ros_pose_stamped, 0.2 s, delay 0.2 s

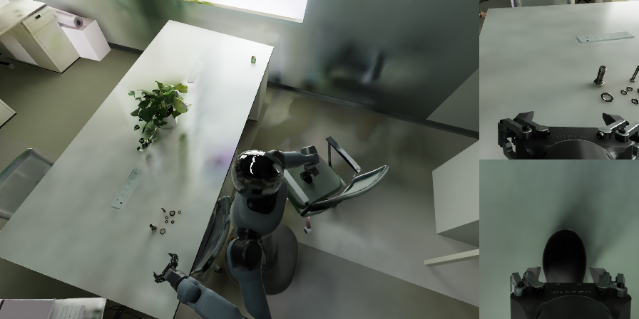R -303 -632 -282, -12 -13 -98, 63 76 -18, 74. L 411 322 133, 75 -24 -61, -29 -96 3, 103. Camera -28 362 1448, 15 -49 -86, -96 -29 0
right_pose: {position: {x: -0.3032, y: -0.6318, z: -0.2824}, orientation: {x: -0.338, y: -0.937, z: 0.081, w: 0.036}}
right_gripper: {position: 0.0743}
left_pose: {position: {x: 0.4114, y: 0.3217, z: 0.1327}, orientation: {x: 0.889, y: -0.124, z: 0.435, w: 0.075}}
left_gripper: {position: 0.1032}

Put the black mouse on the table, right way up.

right_pose: {position: {x: -0.3034, y: -0.6319, z: -0.2823}, orientation: {x: -0.338, y: -0.937, z: 0.081, w: 0.036}}
right_gripper: {position: 0.0256}
